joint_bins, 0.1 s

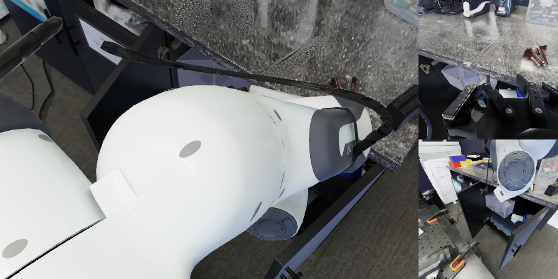R joints -26 44 21 -104 124 154 19, 737 -32 17, 79 36 -49, 41 -91 0, 52. Camera 292 -200 733, 36 30 -88, 64 -77 0

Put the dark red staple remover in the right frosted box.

127 128 128 132 112 132 144 158
